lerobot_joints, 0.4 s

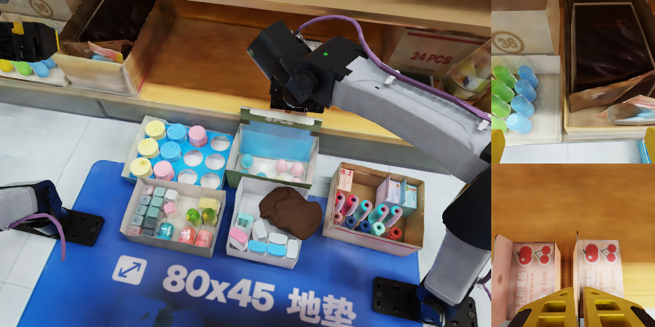R joints 56 110 103 -58 31 47, 324 -71 196, 63 1 -78, 3 -100 2, 2. L joints 18 52 64 -49 14 10, 272 445 298, 82 0 -57, 0 -100 0, 93. Camera -125 -59 703, 46 10 -88, 21 -98 0
{"right_j1.pos": 56.1, "right_j2.pos": 110.4, "right_j3.pos": 102.9, "right_j4.pos": -57.6, "right_j5.pos": 31.1, "right_j6.pos": 46.8, "right_grip.pos": 2, "left_j1.pos": 17.8, "left_j2.pos": 52.0, "left_j3.pos": 64.5, "left_j4.pos": -48.7, "left_j5.pos": 14.3, "left_j6.pos": 10.3, "left_grip.pos": 100}

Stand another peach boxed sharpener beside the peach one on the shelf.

{"right_j1.pos": 56.1, "right_j2.pos": 110.4, "right_j3.pos": 102.6, "right_j4.pos": -57.4, "right_j5.pos": 31.1, "right_j6.pos": 46.8, "right_grip.pos": 31, "left_j1.pos": 17.8, "left_j2.pos": 52.0, "left_j3.pos": 64.5, "left_j4.pos": -48.7, "left_j5.pos": 14.3, "left_j6.pos": 10.3, "left_grip.pos": 100}
